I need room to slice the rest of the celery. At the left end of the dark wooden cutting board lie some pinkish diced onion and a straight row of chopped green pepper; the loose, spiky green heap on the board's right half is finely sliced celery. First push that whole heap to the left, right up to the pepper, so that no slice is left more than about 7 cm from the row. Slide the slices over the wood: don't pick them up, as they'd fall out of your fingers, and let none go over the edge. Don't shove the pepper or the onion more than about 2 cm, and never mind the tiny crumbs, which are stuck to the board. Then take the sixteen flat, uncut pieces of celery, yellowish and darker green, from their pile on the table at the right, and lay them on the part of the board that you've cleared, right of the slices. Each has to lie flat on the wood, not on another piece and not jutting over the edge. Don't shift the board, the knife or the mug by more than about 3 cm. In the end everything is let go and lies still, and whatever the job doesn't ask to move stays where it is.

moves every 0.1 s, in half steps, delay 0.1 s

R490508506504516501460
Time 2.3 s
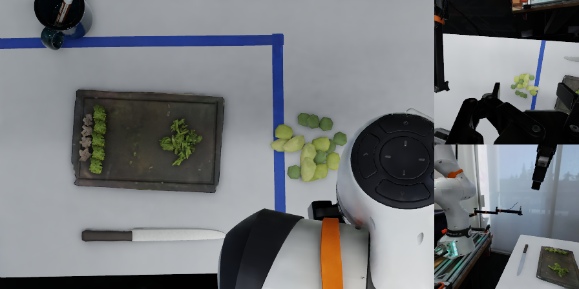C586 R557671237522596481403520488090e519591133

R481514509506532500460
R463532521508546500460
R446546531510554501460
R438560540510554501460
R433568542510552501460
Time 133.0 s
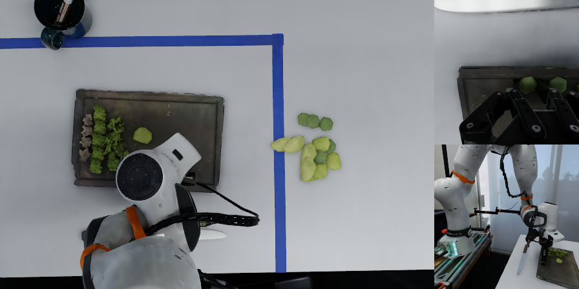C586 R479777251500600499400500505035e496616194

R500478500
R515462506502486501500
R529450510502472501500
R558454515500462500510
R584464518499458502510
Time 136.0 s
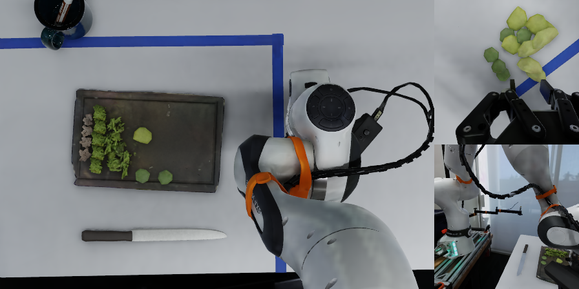C586 R549766275503600499435501424046e536618195

R532520529502476507500
R526520526502474507500
R523520525502474507500
R517520523502478507500
R515520522503480505500
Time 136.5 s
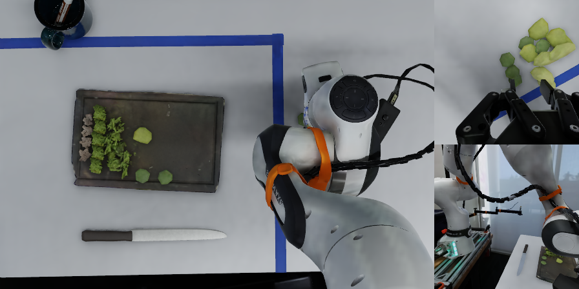C586 R556766278502600499446500416046e540620195

R507520520503484505500
R508520519503478505500
R508518519502472507500
R509518519502468507500
R508518517502476507500
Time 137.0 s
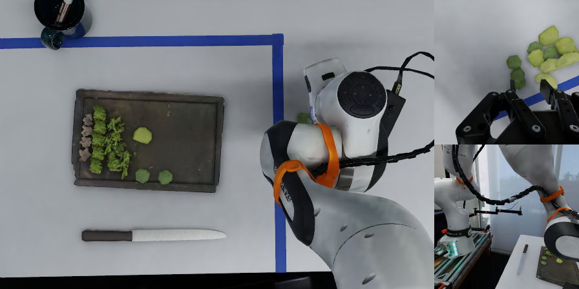C586 R560766279503600499458500409046e543621195

R502518515502484507500
R496520514503490505500
R492518514503494505500
R490518514503494505500
R493518513503496505500
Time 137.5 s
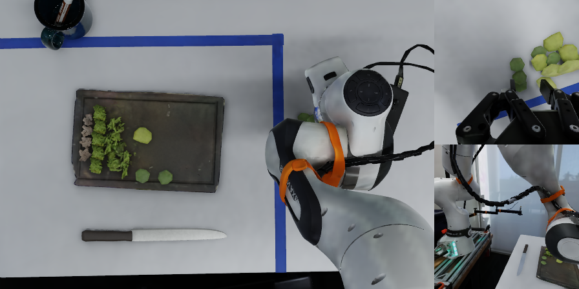C586 R561767280502600499463500407046e544622195

R495516511503496505500
R498512508
R500508506
R500502506
R499498504
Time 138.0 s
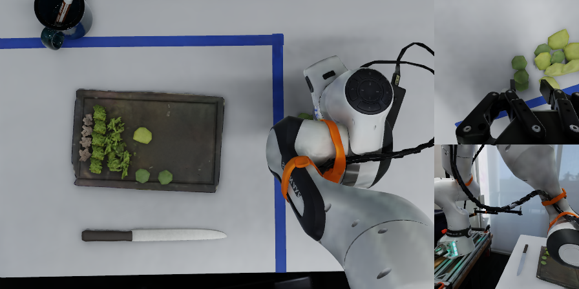C586 R560769281500600499465499406046e546624196

R498498501
hold
hold
hold
R499498496
R499498496
R499498496
R499498496
R499498496
R499498496
R499498496
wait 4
R501514498
R501530498
R502530499
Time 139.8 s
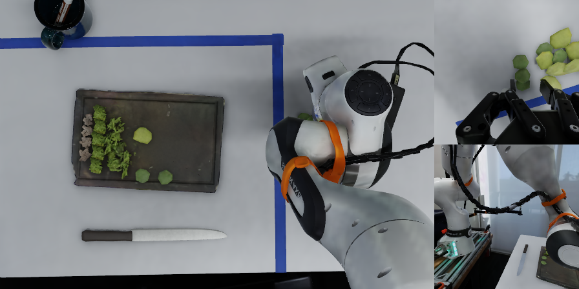C586 R560769281500600500465500406046e546625196

R504540501
R503544505
R502544507
R502540509
R503536511
